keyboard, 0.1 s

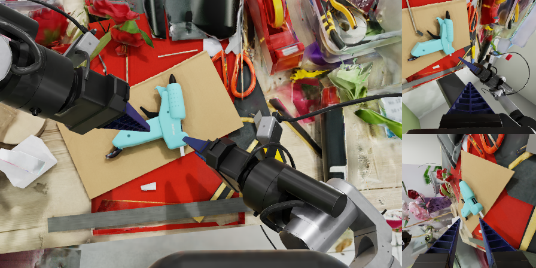R -12 934 132, -63 58 51, 45 81 -37, 46. L -86 800 144, 69 71 -15, 72 -65 24, 0. Camera 1009, 0 99 16, 100 0 0

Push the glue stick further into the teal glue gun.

R> d1 r9 s1
